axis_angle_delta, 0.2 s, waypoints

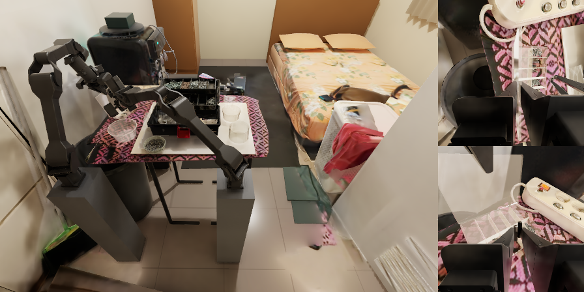R 416 232 54, 71 46 -53, 64 -74 20, 8. L 450 331 92, 13 -32 -94, -23 -93 28, 1. Camera -462 -249 628, 71 0 -70, 1 -100 0

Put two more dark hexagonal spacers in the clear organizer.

right position: 0.3 0.2 -0.8; rotation: 0.39 -0.88 0.25 0.2; gripper: 0.0
left position: 0.0 0.0 0.0; rotation: -0.25 -0.38 0.89 0.1; gripper: 0.0
